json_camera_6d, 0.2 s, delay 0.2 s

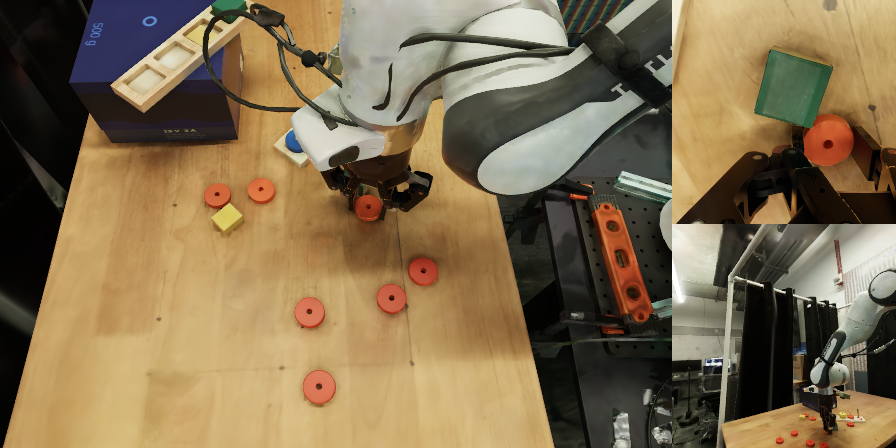R 44 -25 617, -1 46 89, 94 30 -14, 36. Camera 554, 0 -45 -89
{"arm": {"position": [0.044, -0.025, 0.617], "rotation": [0.331, -0.838, 0.433, 0.944, 0.299, -0.141], "gripper": 0.036}}

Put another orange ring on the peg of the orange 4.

{"arm": {"position": [0.047, -0.055, 0.573], "rotation": [0.342, -0.838, 0.425, 0.940, 0.307, -0.151], "gripper": 0.000}}
